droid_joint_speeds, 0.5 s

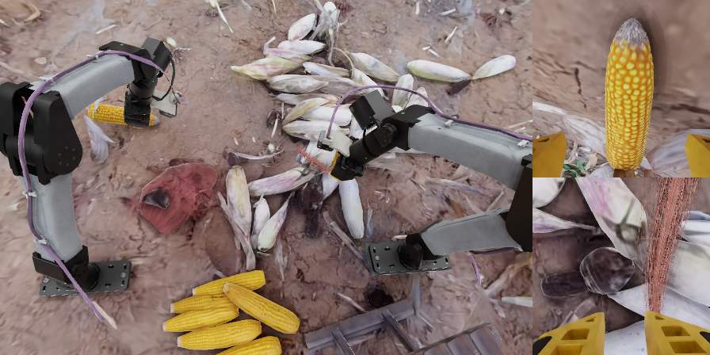R joints 25 84 50 -43 -21 -38, 228 -227 339, 3 42 -91, 91 -38 -15, 22. L joints -22 128 107 -64 -30 70, 451 309 337, 25 43 -87, -97 6 -25, 73. Camera -81 -1 991, 41 -6 -91, -7 -100 4

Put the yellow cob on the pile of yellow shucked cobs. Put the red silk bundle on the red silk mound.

[-0.06, -0.22, -0.59, 0.96, -0.14, 0.21, 0.57, 0.00, 0.00, 0.00, 0.00, 0.00, 0.00, 0.20]
